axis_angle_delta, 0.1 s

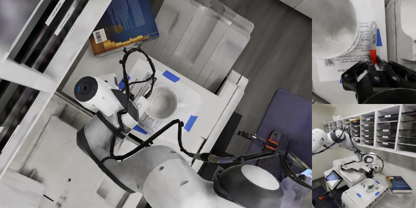R 624 1 17, -25 5 -97, 19 98 0, 21. Camera 505 -16 1117, 4 -5 -100, -90 -43 -1

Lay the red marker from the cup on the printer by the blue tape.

position: 0.0 0.0 0.0; rotation: 0.66 -0.37 -0.66 0.1; gripper: 0.4
